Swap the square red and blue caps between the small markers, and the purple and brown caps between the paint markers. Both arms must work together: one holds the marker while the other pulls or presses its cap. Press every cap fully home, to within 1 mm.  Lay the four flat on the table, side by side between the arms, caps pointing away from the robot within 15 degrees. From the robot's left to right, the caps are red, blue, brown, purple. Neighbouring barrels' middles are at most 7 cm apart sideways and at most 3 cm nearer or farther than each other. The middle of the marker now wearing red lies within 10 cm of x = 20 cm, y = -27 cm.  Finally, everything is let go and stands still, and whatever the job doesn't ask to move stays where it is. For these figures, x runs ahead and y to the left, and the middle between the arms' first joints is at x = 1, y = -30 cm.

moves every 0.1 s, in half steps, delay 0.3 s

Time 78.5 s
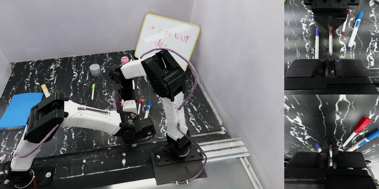C549 R486686383499600504599501513011 L489685362490562578599501511012

R493478570531500502490 L506474467483500494490
R490478594537500503490 L508476453479500493490
R484476621545500504490 L506478439477500493490
R482476623547502506490 L504480441479502495490
R482478621547502506490 L501482443480502499490
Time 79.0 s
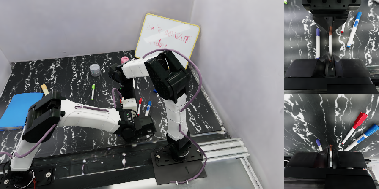C549 R487684383499600504599501513011 L490683361491564576599501511012

R481480617547504506490 L499484450482506500490
R483480613545504504490 L496484458486506502490
R485482569522502501490 L495478495500502502490
R488498500495496495490 L494468547516494496490
R492508467479494493490 L493464568524490495490
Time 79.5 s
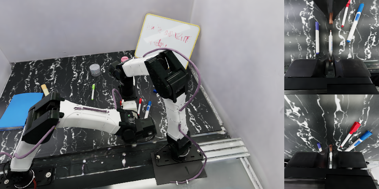C549 R486683391497599514599501512011 L490684353492571570600503509012

R496508452473494492490 L494464573526490495490
R495502448471494494490 L497462571525490493490
R493500448473494495490 L501460566525490491490
R490498453476494499490 L502466562525490491490
R490498457480494501490 L504472560523492491490
